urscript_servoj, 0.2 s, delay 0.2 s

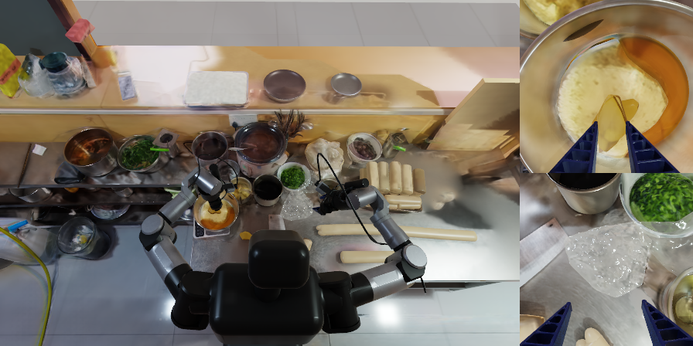R joints -39 -79 29 -100 -98 63 -119, 430 -261 171, 31 47 -83, 81 -59 -4, 69. L joints -65 55 -50 -83 75 88 115, 442 222 106, 4 -8 -100, -91 -42 -1, 28. Camera -88 37 1372, 49 -2 -87, 0 -100 2
servoj([-0.6822, -1.3717, 0.4988, -1.7538, -1.7103, 1.0971, -2.0850]) # right
rq_move(86) # right
servoj([-1.1414, 0.9546, -0.8742, -1.4462, 1.3164, 1.5321, 2.0023]) # left
rq_move(186) # left

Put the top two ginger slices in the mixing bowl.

rq_move(84) # right
servoj([-1.1247, 0.9503, -0.8809, -1.4380, 1.3052, 1.5127, 2.0023]) # left
rq_move(145) # left
